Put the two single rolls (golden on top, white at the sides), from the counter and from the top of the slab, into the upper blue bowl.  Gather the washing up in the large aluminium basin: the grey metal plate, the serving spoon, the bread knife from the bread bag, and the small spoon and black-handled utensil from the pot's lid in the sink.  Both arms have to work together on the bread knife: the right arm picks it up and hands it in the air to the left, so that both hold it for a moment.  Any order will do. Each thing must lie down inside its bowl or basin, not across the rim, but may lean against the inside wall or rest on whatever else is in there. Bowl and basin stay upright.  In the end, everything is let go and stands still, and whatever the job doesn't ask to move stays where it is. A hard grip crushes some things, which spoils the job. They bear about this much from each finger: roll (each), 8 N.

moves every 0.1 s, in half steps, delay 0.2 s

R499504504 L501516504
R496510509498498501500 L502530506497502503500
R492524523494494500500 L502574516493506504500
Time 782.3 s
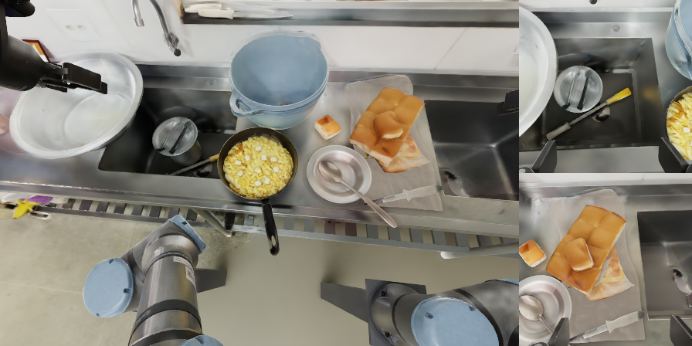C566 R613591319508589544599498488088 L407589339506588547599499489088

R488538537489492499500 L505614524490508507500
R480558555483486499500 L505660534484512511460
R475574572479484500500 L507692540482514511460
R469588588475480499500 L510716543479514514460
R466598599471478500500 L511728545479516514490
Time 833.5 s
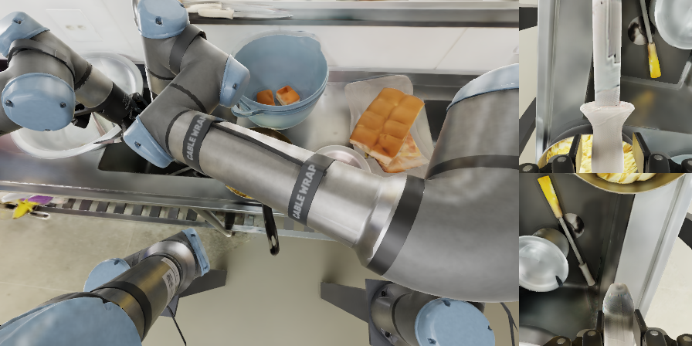C566 R433632340466594496509500400028 L422634339526597503491500600033

L500500500500500500469
L500500500500500500469
L498500501500500500469
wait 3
R499500498500500500532
R499500498500500500532
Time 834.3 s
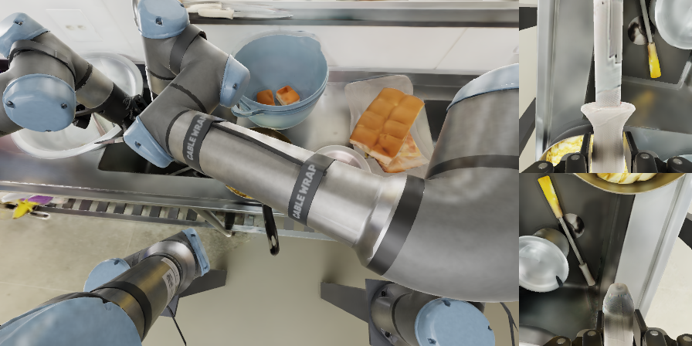C566 R433632340466594497509500400028 L422634339526597503491500600032

R499500498500500500532
R499500498500500500532
R511490501500500500530 L485500498
R521480502502500499514 L472498497
R554452506 L430500503500502500490
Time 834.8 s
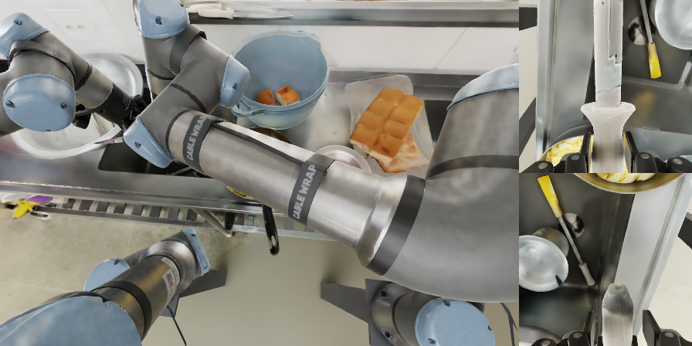C566 R433631340466594496509500400053 L422634339526597503491500600032

R583428508 L392502508500506500490
R631424500501498498500 L352506534500522500490
R670430491501496496500 L325510556500536500490
R700448480500494494500 L308514579500550500490
R719464473502492491500 L301518596500556500490
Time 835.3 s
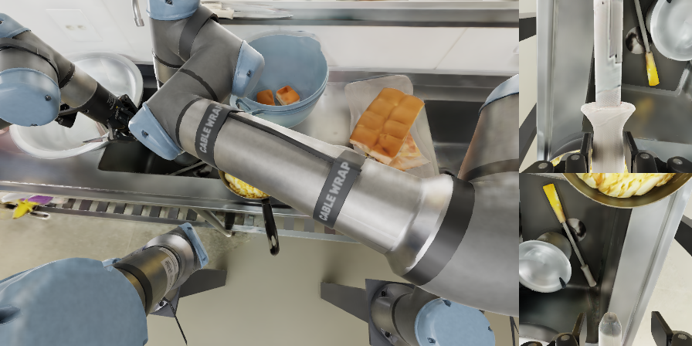C566 R442624340466594497510500400060 L411635340526597502494500600032

R730476468501490489500 L297520606500562500490
R733484465501490489500 L294522610500562500490
R737488462501490489500 L293522613500564500490
R737490462503490489500 L294522615500564500490
R738490461503490489500 L294524615500564500490
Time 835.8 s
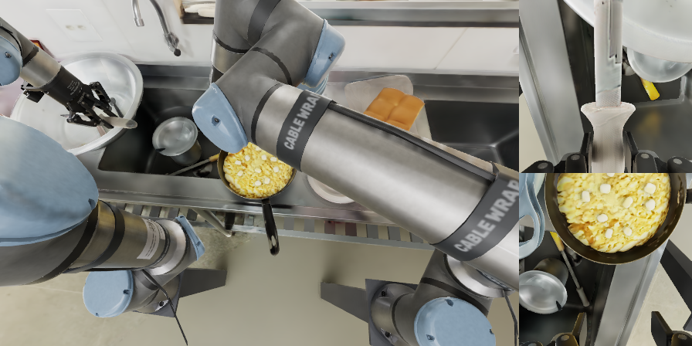C566 R474617337470595496514501401060 L381637355525597494523500597032

R738490461503490489500 L294524615500564500490
R738490461503490489500 L294524615499564498490
R738490461501490489500 L295524614499564498490
R738490461501488489500 L297532612499568498490
R736488460501488489500 L298542607500570500490
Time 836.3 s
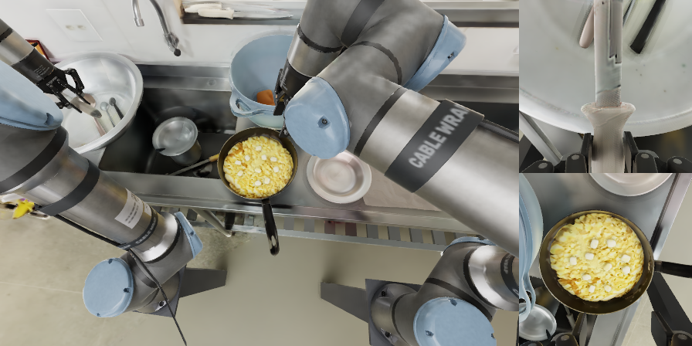C566 R510615331475597497519501402060 L350640372522597486554500584032

R736488460501488489500 L319584579500560500490
R736488460501490489500 L340624552500548500490
R736488460501490489500 L384664510500532500490
R738488459503490489500 L421690479500520500490
R738488459503490489500 L454688461500510500490
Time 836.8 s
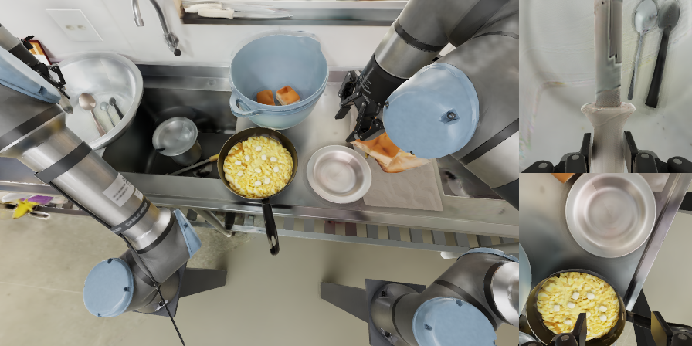C566 R546613326481598496525501403060 L321650386517597480578500563032

R738488459503490489500 L474680453
R738488459501490489500 L487650460
R735488458501490489500 L493624469
R721490460501490489500 L498598480
R708488464502490491500 L499580488
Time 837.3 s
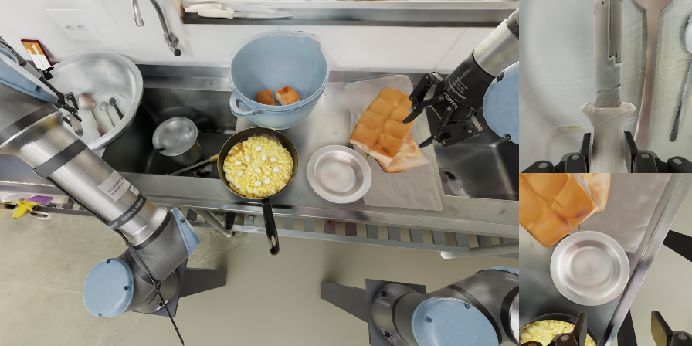C566 R581611320486599497530501405060 L313676382515597479582500558032

R668490469502492491500 L500554494
R633492477500494494500 L499534498
R587496484 L499520498500500500515
R552498492 L500512500500500500515
R527498494 L500506500500500500515
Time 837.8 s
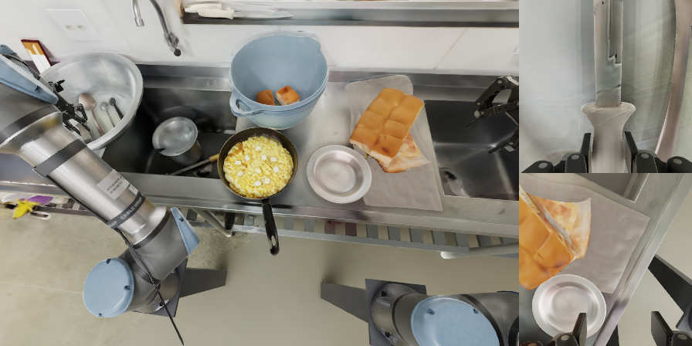C566 R611609315491600497534501406060 L313687380515597479582500558032

R514500498 L502504499500500500515
R508500500 L502502499500500500515
R504500501
hold
hold
